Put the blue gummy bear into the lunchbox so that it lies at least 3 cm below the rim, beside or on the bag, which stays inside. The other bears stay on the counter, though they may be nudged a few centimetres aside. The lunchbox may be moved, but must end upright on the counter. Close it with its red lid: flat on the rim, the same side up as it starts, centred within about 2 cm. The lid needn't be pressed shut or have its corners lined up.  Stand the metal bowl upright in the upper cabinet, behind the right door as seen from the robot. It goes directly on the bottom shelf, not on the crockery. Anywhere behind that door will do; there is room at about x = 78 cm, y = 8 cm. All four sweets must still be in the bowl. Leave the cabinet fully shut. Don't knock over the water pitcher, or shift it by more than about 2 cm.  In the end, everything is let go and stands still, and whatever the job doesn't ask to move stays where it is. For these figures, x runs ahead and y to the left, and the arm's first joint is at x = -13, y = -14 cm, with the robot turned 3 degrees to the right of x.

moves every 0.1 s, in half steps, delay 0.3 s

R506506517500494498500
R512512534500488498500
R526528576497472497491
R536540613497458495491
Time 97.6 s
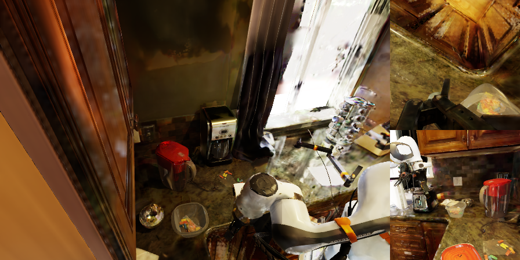C534 R537685352492598520434510426083e655585318

R548552645496446493486
R553560658496440493494
R553562662496436491488
R551562661496434491494
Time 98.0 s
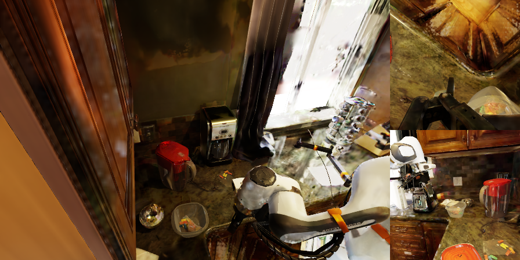C534 R542689365492598517447510416072e654584321

R549562659496432491486
R547562662496430491491
R546562664496430491486
R542560667498430490494
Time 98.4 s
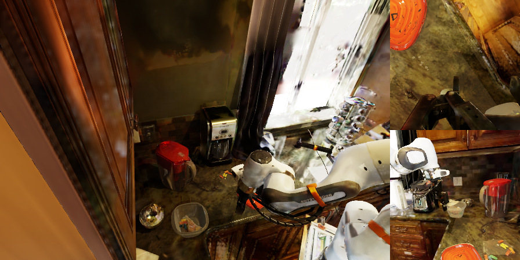C534 R551698389492599510476508403060e650583329

R541560671498432490487
R539560672497432488493
R537560670496436491488
R532560665494438491494
